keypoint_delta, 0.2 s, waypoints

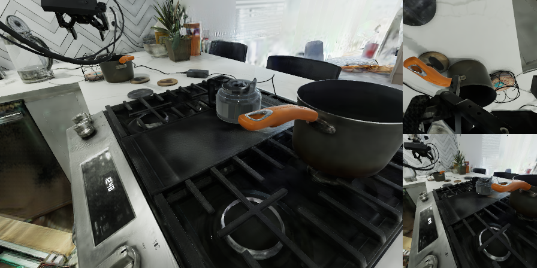R -415 79 797, -19 88 44, -98 -11 -19, 84. Camera 309, -3 54 84, 100 5 0

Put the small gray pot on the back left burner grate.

R556517539463476544479488492
